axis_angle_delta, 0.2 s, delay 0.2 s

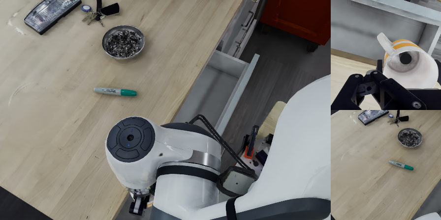R 281 197 89, -1 -2 -100, -40 91 -1, 73. Camera 153 297 819, 27 -37 -89, -81 -59 0

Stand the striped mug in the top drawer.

position: -1.2 0.7 -6.5; rotation: 0.44 -0.72 -0.54 1.3; gripper: 3.3
